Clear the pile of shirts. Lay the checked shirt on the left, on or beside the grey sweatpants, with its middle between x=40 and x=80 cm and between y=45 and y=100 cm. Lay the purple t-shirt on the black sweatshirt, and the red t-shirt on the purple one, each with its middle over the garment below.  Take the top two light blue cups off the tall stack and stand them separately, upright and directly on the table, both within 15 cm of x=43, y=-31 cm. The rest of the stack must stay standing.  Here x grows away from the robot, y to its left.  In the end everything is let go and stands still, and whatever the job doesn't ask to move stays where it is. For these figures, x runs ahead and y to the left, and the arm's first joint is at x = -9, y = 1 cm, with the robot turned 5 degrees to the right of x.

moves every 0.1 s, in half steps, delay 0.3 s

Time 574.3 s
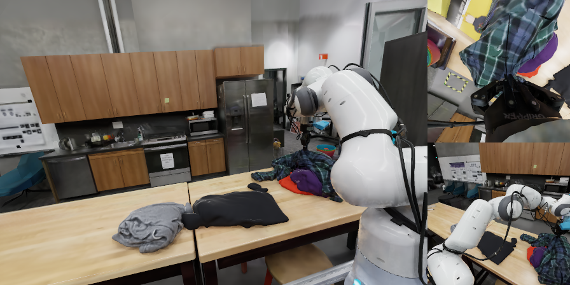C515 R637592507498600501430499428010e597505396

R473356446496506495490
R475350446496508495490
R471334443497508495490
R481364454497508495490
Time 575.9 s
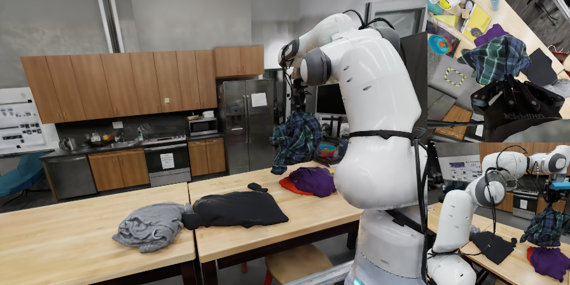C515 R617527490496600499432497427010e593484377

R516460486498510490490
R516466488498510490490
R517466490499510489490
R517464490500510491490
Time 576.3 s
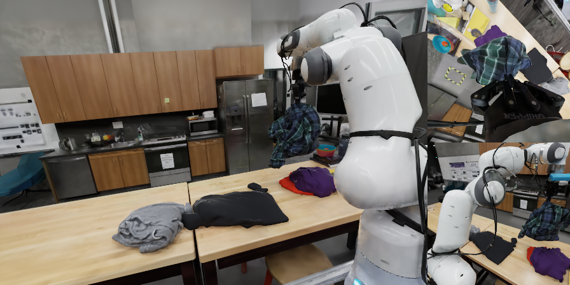C515 R615520488496600499432497427010e593484377

R514466491501508493490
R508472494500504496490
R503484497
R500496500
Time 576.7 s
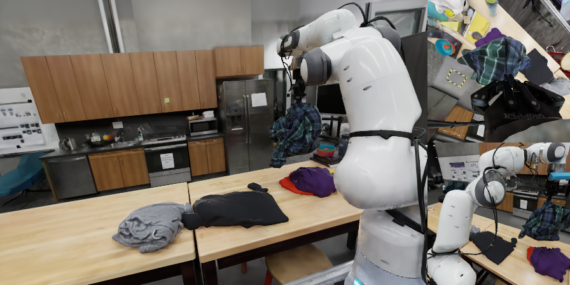C515 R617518487499600499429498429010e593484377

R499504503
R499506503
R499504503
R500502500
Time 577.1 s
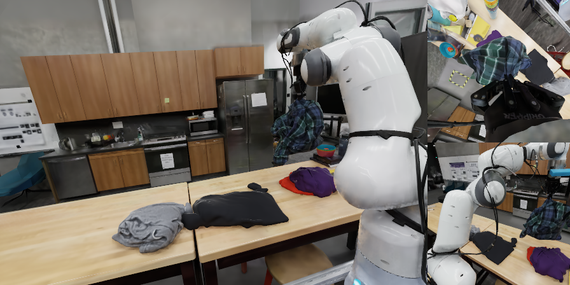C515 R617515487500600499429499430010e593484378

hold
hold
R499496498
R497498499
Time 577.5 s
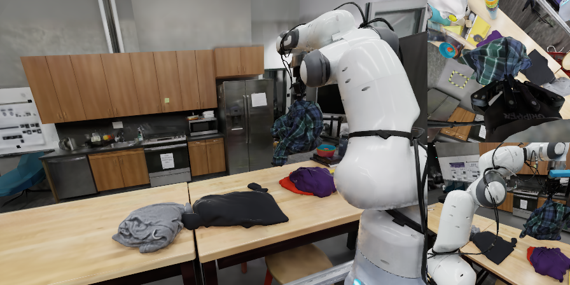C515 R617516487501600498429499430010e593485378

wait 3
R482498489
R463498482503498501490
R437500469
R419500458504498505490
R409502452504498505490
R405504447505498506490
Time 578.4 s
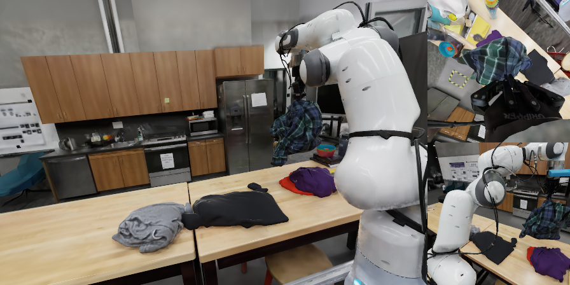C515 R614516486501600498430500429010e591483376

R407508446505498506490
R404510445505498506490
R426510455505498506490
R426510455504498505490
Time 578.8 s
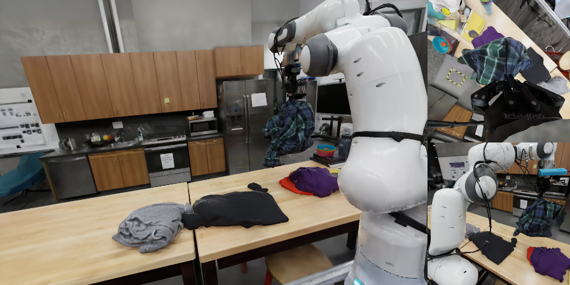C515 R600515481500600499431499428010e588478368

R424510456506500504490
R417508455506500504490
R429506460506500504490
R426506459506498504490
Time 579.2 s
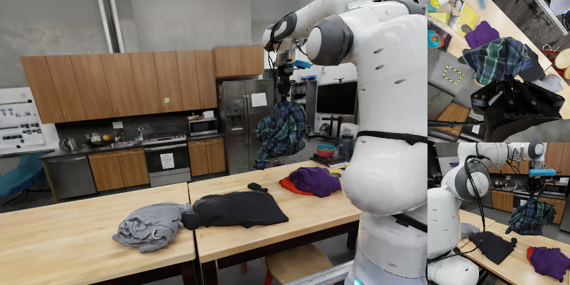C515 R589515475498600500432498427010e588474359

R426506459506498504490
R418506456508498503490
R432506463508500503490
R429504460508500503490
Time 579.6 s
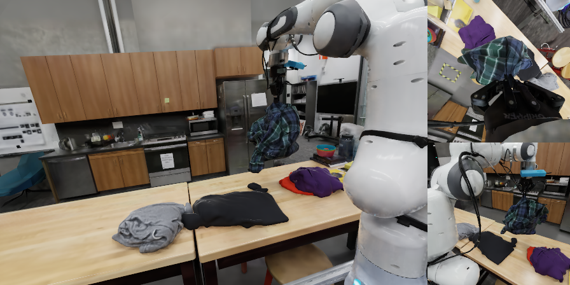C515 R577515470496600500434497425010e588471353

R426504459508500503490
R418504456508500503490
R433504465505500502490
R430504464505500502490
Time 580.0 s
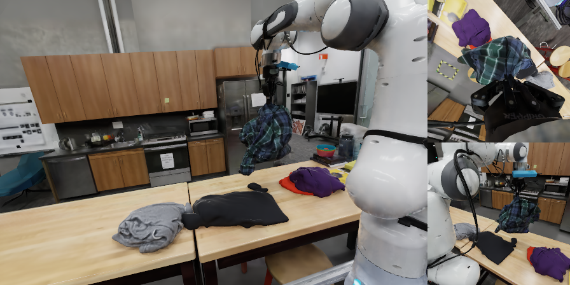C515 R566515465494600501435497424010e588470348

R429504465508500503490
R421504462508500503490
R434502467508500503490
R430502464508500503490
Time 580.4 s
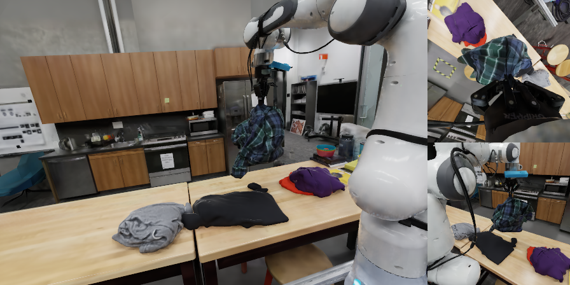C515 R555515460493600502436497423010e588469344

R429502465508500503490
R421502462508500503490
R435502468507500501490
R432502468508500503490
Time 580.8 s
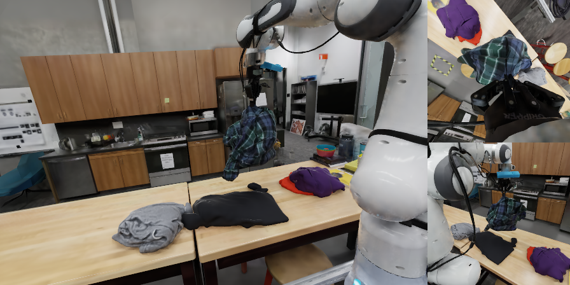C515 R545515455492600503437497422010e588468341

R429502467508500503490
R433502469506500504490
R427502466506500504490
R421502464506500504490
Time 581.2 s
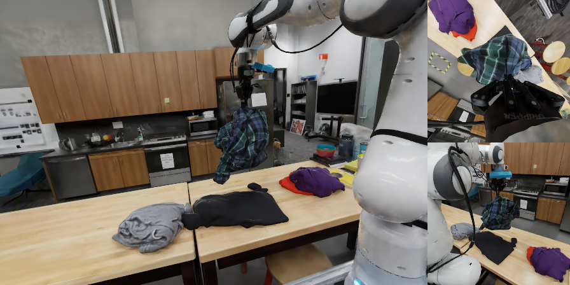C515 R533515450491600504439497421010e588468339

R416502462507500506490
R414502461507500506490
R414502461507500506490
R414502461507500506490
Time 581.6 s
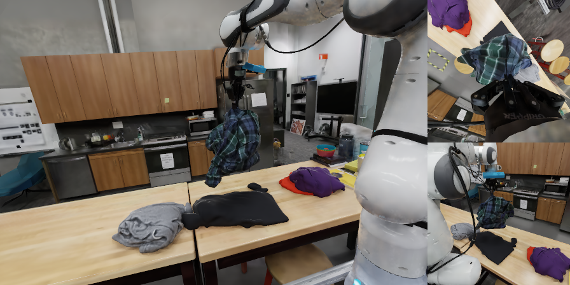C515 R521515444490599505440498420010e586468338

R412502462507500506490
R413502463507500506490
R412504466507500506490
R411504469504500505490
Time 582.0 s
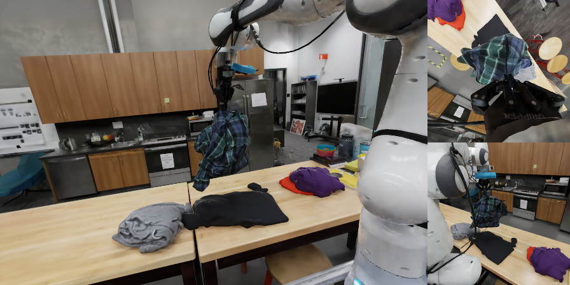C515 R507515438488599506442498419010e585468337

R408506472504502505490
R407506475504502505490
R403502476506500504490
R402500479506500504490
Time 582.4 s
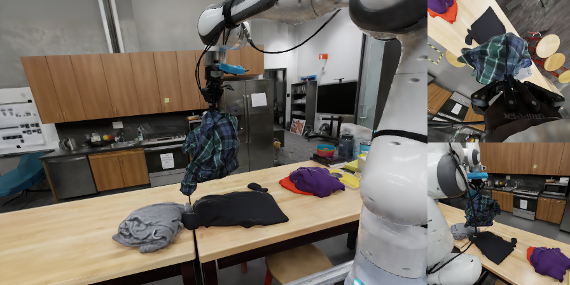C515 R495515430486599507443498418010e583468337

R400498480507500506490
R399498481507500506490
R399498483506500504490
R399498481504500505490
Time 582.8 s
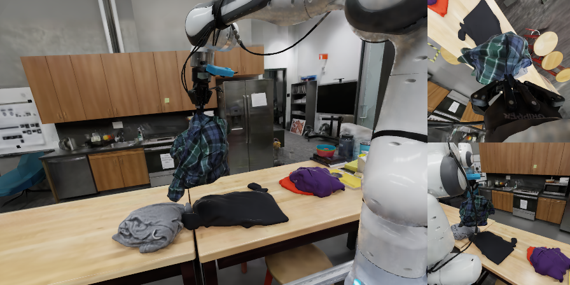C515 R482516424485598508445498417010e580468338

R398502483504500505490
R397506486505500506490
R396518491505500506490
R398528494505500506490
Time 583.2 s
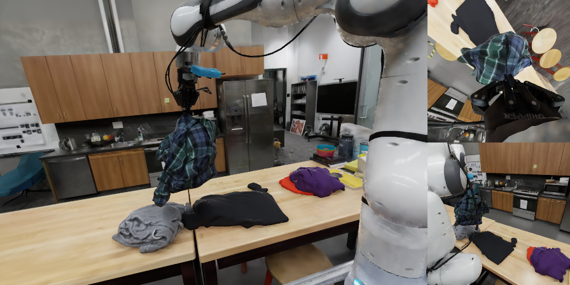C515 R469516418483598509446499416010e575470340

R405546504506500508490
R411558512507502510490
R424562517507502510490
R436570523507502510490
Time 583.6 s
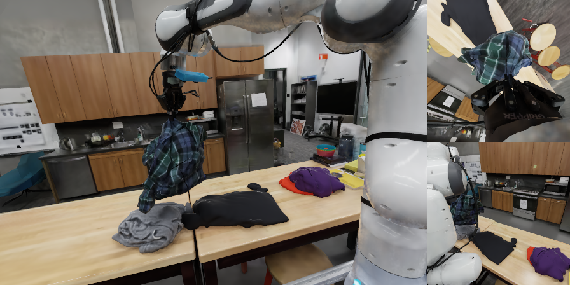C515 R455520414480597511448499415010e569472343

R445578528507502510490
R451584527507504510490
R462570522506504508490
R462570522505502506490
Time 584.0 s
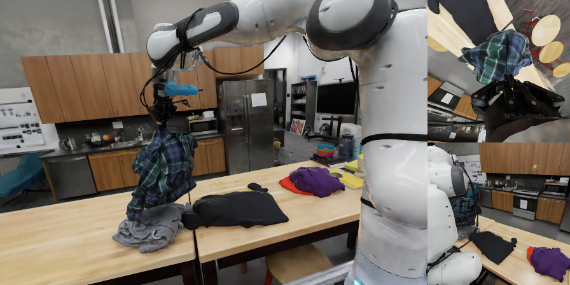C515 R445530416476596513448499414010e564474346

R458570524506502508490
R462558522506502508490
R460560523505502506490
R458558524505504506490
